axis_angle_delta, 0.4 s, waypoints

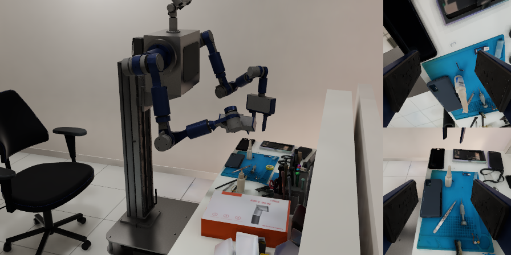R 419 -63 220, 0 82 -58, 100 1 0, 59. L 451 235 138, -2 -8 -100, 91 -41 1, 59. Base. Camera 761 -1799 876, -30 89 -34, 95 32 0

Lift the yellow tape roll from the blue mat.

right position: 0.0 0.0 0.0; rotation: -0.94 -0.14 -0.30 0.1; gripper: 5.8
left position: 0.0 0.0 0.0; rotation: -0.33 -0.44 -0.84 0.1; gripper: 5.8
base: 1.3 -1.4 0.0
